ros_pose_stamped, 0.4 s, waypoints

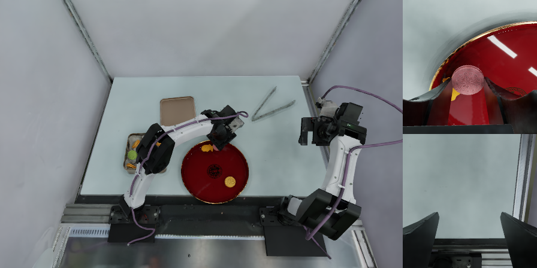R 254 -399 201, 56 0 -83, 1 -100 0, 85. L 310 -43 51, 20 -25 -95, -79 -61 0, 43. Camera -169 6 959, 51 3 -86, 2 -100 -2
right_pose: {position: {x: 0.2540, y: -0.3992, z: 0.2012}, orientation: {x: -0.955, y: -0.003, z: -0.295, w: 0.002}}
right_gripper: {position: 0.0850}
left_pose: {position: {x: 0.3096, y: -0.0428, z: 0.0505}, orientation: {x: 0.886, y: -0.434, z: 0.145, w: 0.070}}
left_gripper: {position: 0.0427}

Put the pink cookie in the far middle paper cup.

right_pose: {position: {x: 0.2538, y: -0.3989, z: 0.2010}, orientation: {x: -0.956, y: -0.003, z: -0.295, w: 0.002}}
left_pose: {position: {x: 0.3255, y: 0.1264, z: 0.1078}, orientation: {x: 0.928, y: -0.329, z: 0.163, w: 0.056}}
left_gripper: {position: 0.0312}
